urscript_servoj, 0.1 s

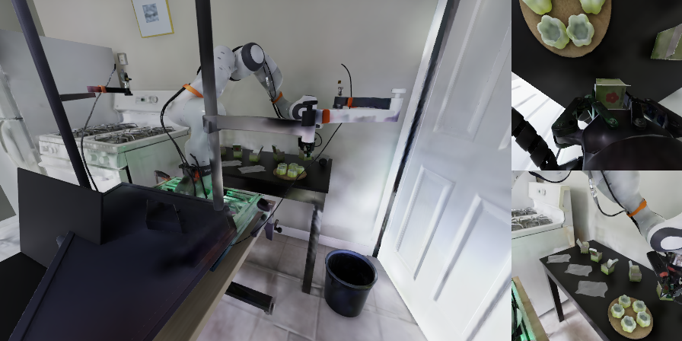R joints -9 41 -22 -98 20 137 3, 600 -324 67, 3 -2 -100, 69 72 1, 58. Camera -618 -512 446, 85 37 -38, 40 -92 0
servoj([-0.1533, 0.7104, -0.3864, -1.7053, 0.3574, 2.3924, 0.0540])
rq_move(81)

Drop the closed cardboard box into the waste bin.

servoj([-0.2219, 0.5960, -0.4251, -1.7673, 0.3168, 2.3127, -0.0854])
rq_move(203)
